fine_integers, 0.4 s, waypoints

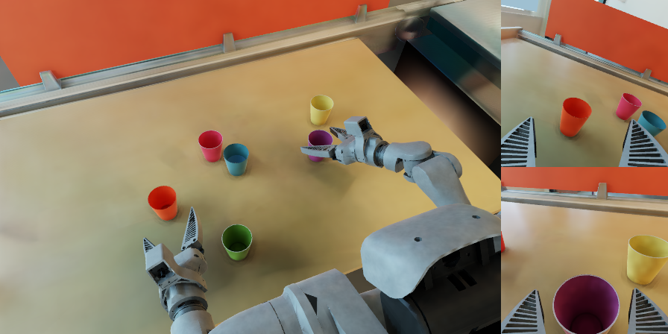R 553 -233 75, 80 29 -53, 33 -94 0, 119. L 357 263 169, 93 1 -37, 13 -94 31, 119. Camera -57 209 903, 56 -20 -80, -34 -94 0
55251,-23252,7541,-25677,-4384,-14309,11886,35653,26316,16930,24156,4322,16467,11902

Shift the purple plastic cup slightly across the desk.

55365,-23294,7599,-25692,-4395,-14342,7906,35653,26316,16930,24156,4322,16467,11888
